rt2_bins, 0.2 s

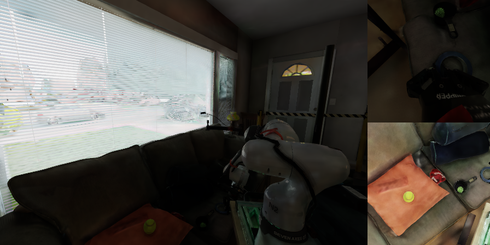R 84 -508 21, 37 38 -85, 67 -74 -4, 20. Camera 245 458 833, 15 -97 -17, -99 -15 -1

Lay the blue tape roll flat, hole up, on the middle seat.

0 128 128 128 128 128 128 253
